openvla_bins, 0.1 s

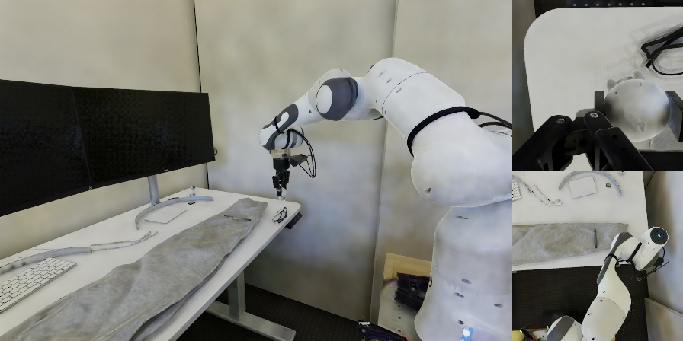R 119 102 1160, 4 97 23, -49 21 -84, 50. Camera 447, -3 -97 -23

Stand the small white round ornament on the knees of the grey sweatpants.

119 122 116 128 128 128 26
